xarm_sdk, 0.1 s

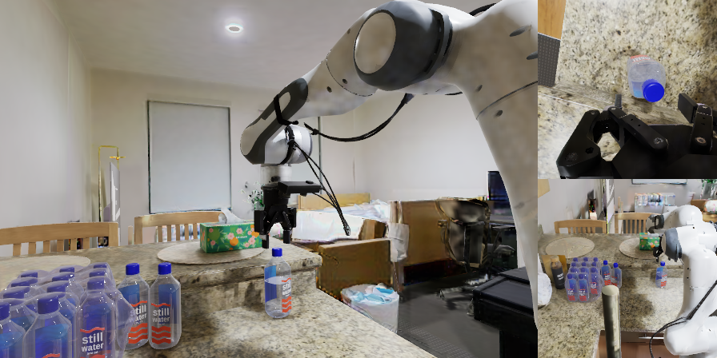R 621 -189 188, 0 0 -100, 3 100 0, 76. Camera 37 403 360, 72 -70 1, -70 -72 -2
arm.set_servo_cartesian([621.4, -189.4, 188.2, 180.0, 0.0, 178.3])
arm.set_gripper_position(734)

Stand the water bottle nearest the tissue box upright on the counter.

arm.set_servo_cartesian([612.2, -181.0, 161.5, 180.0, -0.1, 178.3])
arm.set_gripper_position(343)
